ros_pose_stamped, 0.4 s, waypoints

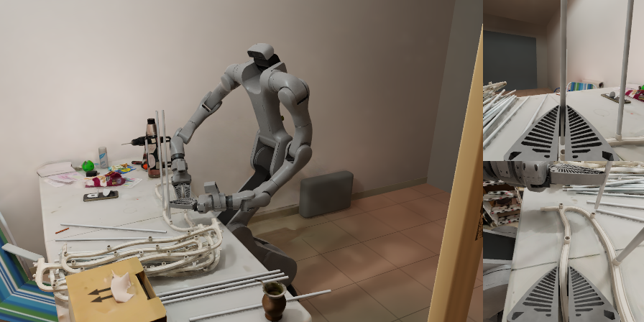R 198 -150 19, 23 67 -71, 94 -33 0, 15. L 327 -6 114, 83 -55 -4, -55 -83 0, 7. Base. Camera 1039 1577 941, -53 -78 -34, -83 56 0
right_pose: {position: {x: 0.1976, y: -0.1497, z: 0.0189}, orientation: {x: -0.753, y: -0.537, z: -0.312, w: 0.219}}
right_gripper: {position: 0.0150}
left_pose: {position: {x: 0.3272, y: -0.0056, z: 0.1142}, orientation: {x: 0.692, y: -0.206, z: 0.662, w: 0.201}}
left_gripper: {position: 0.0070}
base: {forward: 0.0000, left: 0.0000, turn_left: 0.000}

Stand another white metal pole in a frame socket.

right_pose: {position: {x: 0.1975, y: -0.1498, z: 0.0190}, orientation: {x: -0.753, y: -0.536, z: -0.311, w: 0.219}}
right_gripper: {position: 0.0085}
left_pose: {position: {x: 0.3236, y: -0.0063, z: 0.0975}, orientation: {x: 0.692, y: -0.206, z: 0.662, w: 0.201}}
left_gripper: {position: 0.0034}
base: {forward: -0.0001, left: 0.0001, turn_left: 0.001}
